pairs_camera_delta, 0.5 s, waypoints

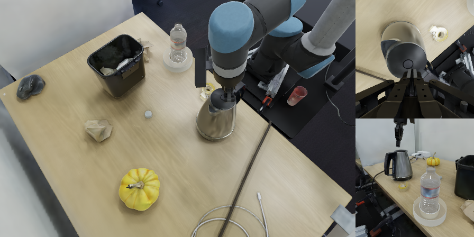R 147 -81 661, 20 28 94, 3 -96 28, 1. Camera 780, 0 -45 -89

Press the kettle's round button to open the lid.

position x=-2 y=+3 z=+6 rotation rx=+0.0 ry=-0.1 rz=+0.1 grip=-1
